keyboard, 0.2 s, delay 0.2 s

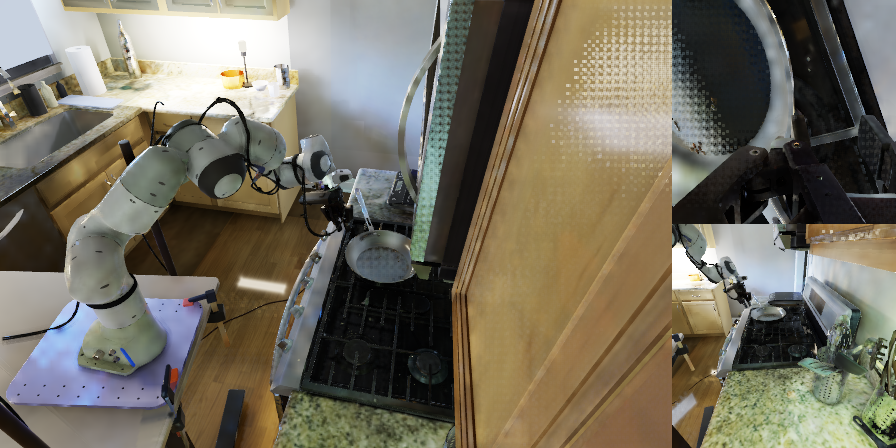R 27 889 1079, 31 92 -25, -74 40 54, 36. Camera 1000, 0 63 78, 100 0 0

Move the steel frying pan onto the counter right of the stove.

> x1
